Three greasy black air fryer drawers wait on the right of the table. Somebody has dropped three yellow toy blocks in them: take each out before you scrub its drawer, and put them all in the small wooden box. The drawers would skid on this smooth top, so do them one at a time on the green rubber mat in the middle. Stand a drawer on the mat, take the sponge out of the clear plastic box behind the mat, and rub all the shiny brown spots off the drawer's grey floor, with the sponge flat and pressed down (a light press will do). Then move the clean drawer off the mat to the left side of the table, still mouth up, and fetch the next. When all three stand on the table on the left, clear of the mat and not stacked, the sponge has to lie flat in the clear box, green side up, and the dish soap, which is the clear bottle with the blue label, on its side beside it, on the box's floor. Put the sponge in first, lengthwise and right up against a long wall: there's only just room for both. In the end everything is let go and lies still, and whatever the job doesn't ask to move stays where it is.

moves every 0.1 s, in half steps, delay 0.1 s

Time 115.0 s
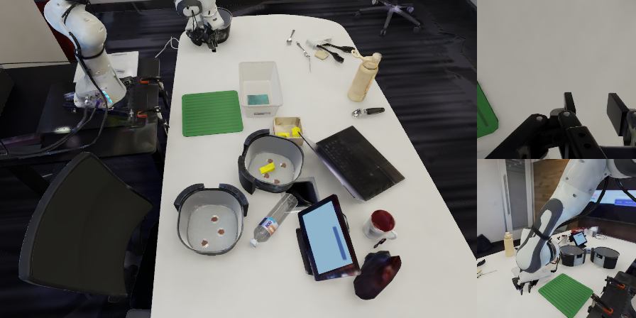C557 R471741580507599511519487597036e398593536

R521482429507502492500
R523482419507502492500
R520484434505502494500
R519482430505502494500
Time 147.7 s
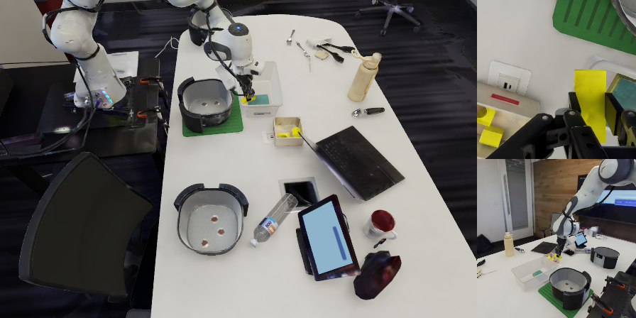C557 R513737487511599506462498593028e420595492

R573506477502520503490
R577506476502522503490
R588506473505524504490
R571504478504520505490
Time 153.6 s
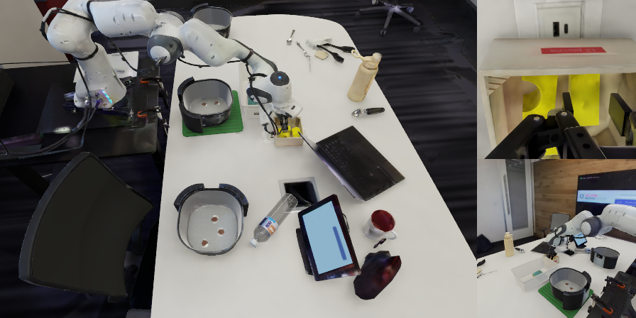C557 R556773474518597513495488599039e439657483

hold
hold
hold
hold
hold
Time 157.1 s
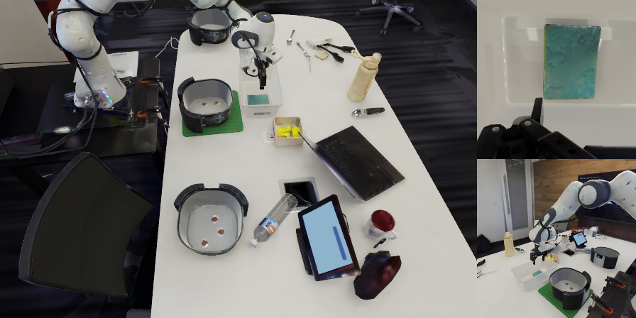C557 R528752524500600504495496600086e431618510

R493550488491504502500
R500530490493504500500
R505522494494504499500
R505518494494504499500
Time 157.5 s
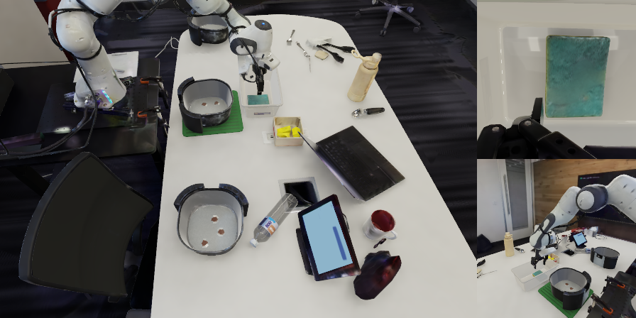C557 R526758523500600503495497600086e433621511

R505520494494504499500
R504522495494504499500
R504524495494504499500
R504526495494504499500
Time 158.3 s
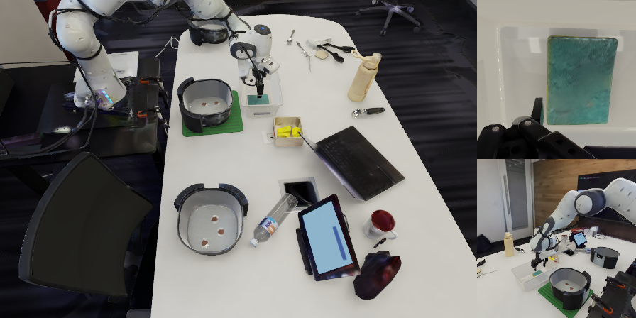C557 R526763523500600502495498600086e434625511

R502502496
R502502496496504501500
R500504497
hold
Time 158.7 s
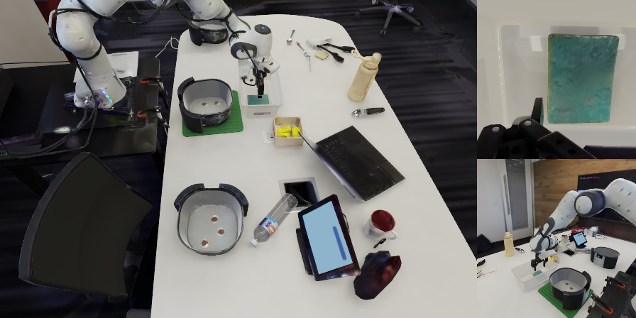C557 R527763523501600501496499600086e434625511

hold
hold
hold
hold
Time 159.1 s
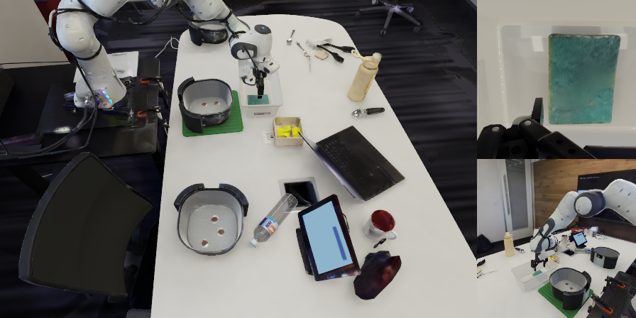C557 R527763523501600500496500600086e434626511

R497498500
R497498500
R498514497
R498532497
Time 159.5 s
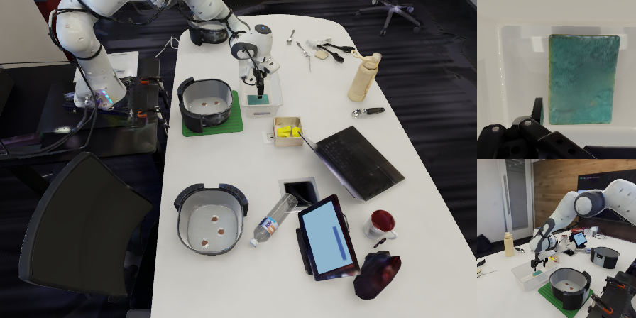C557 R527763523500600500496500600086e434626511

R498548497
R499560498
R504560499
R508556501
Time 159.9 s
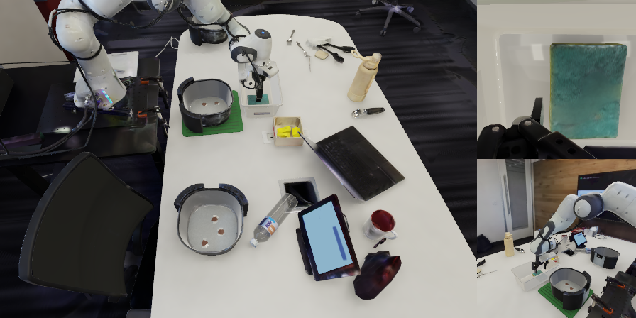C557 R525769522498600500497500600086e435629511

R514538502
R514532502501498494500
R514528502501498494500
R514526502501498494500
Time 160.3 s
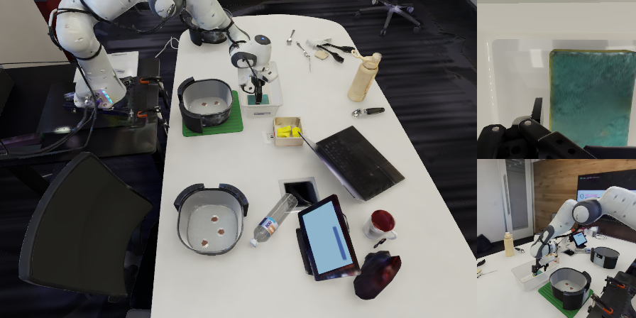C557 R525775522497600500497500600086e436635511

R513522500501500494500
R513520500501500494500
R511520501500500493500
R511522501500500493500
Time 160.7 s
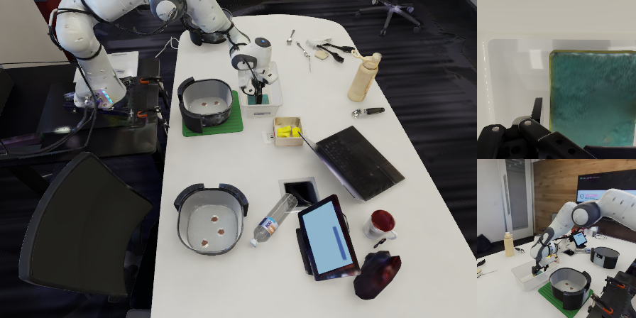C557 R525778522497600500497500600086e437637511

R510524503501500494500
R510518503
R511512501
R511508501
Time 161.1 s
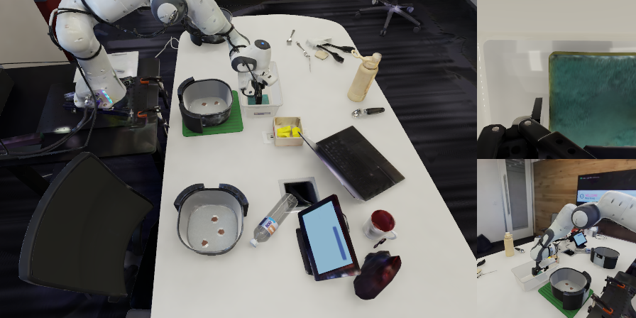C557 R525780522498600500497500600086e437639511

R511504501
R508504501
R508504501
R506504501499500496460
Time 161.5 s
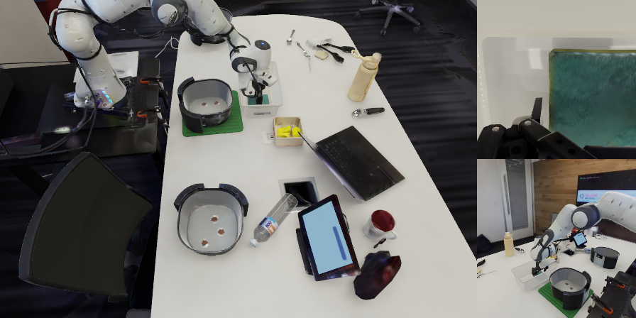C557 R526781522498600500497500600086e437640511

R503504500500500497460
R501502502499500498460
R500502500499500498460
R498502501499500498460
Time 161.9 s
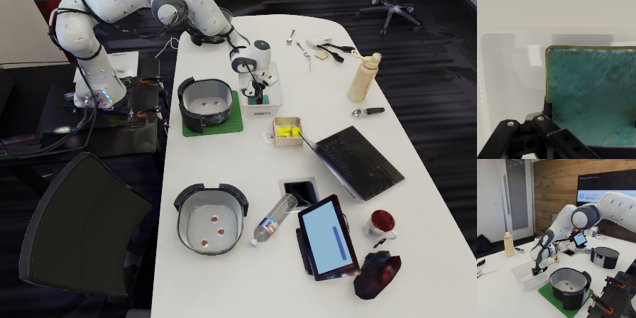C557 R527781522500600500497500600071e437640511

R497502500500500500460
R497502500500500500460
R497502500
R497502500
R497502500
R497502500
R497502500
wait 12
R497480500
R497460500
R497422500
R497386500
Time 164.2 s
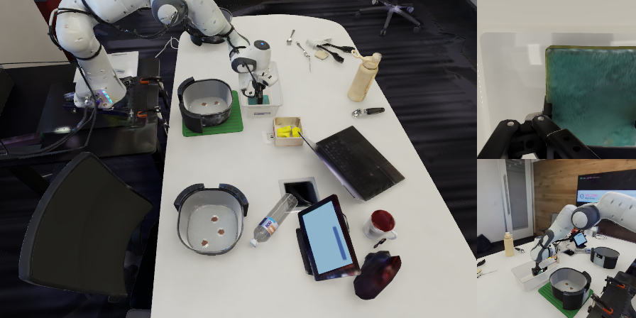C557 R527781522500600500497500600071e437639511

R497344500
R496316498
R488350494
R471348489496498505490
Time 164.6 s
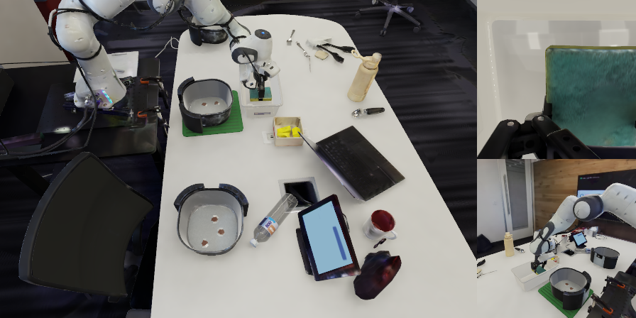C557 R529765523502600502497499600071e435629511

R457350483496496505490
R432372477495494504490
R412388472495492504490
R397408468498492504490
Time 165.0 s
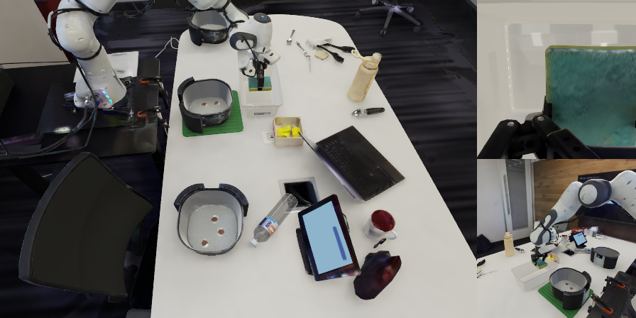C557 R525749523501600501496499600071e430614510

R390430466498490501490
R389446464499488498490
R388458466499486498490
R413462476499488498490
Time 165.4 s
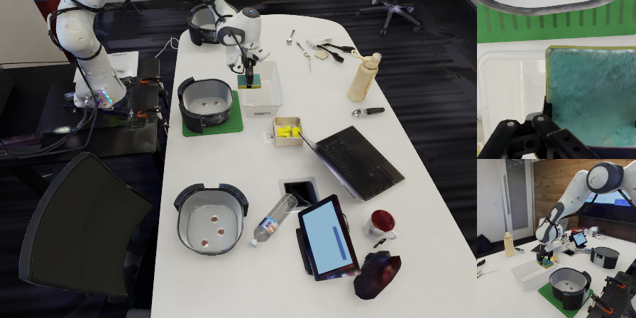C557 R509744518499600500494500600071e423601508

R417462478499488498490
R417462478500488497490
R410462476500486497490
R429462479500488497490
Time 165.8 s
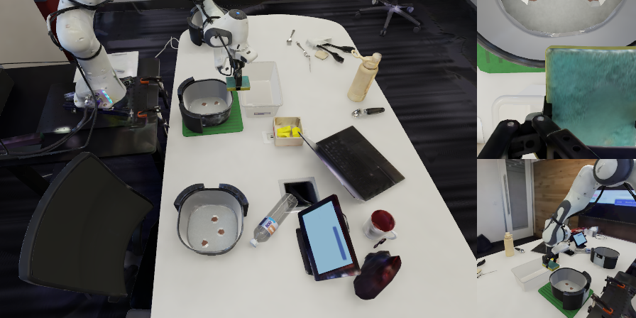C557 R498744515499600500491500600071e418595507

R426462479502488496490
R423460479502486496490
R413462476502486496490
R433464481502488496490
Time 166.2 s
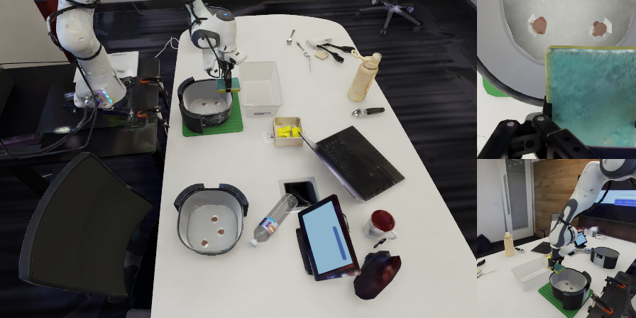C557 R486744512498600499488501599071e414590505

R433462481502488496490
R438464482502488496490
R441464482502488496490
R449466483502490496490
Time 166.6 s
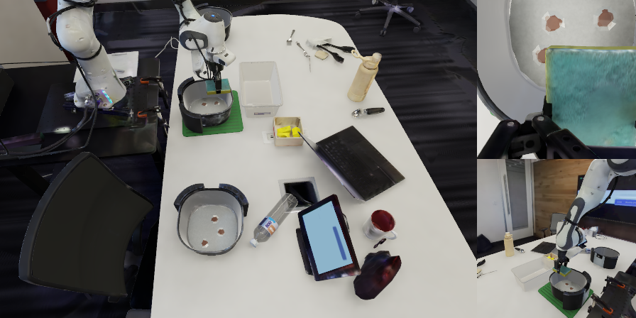C557 R475743510498600499485501599071e409586504

R459466486504490495490
R470466488504490495490
R477468490504492495490
R484468489502492496490
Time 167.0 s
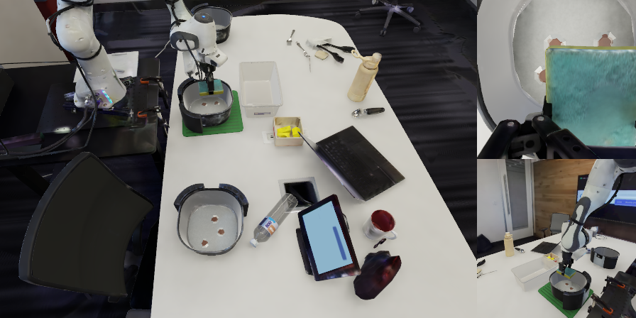C557 R467743508498600499483501598071e406583503

R490470493502492496490
R492470493502492496490
R494470492502492496490
R494470492502494496490
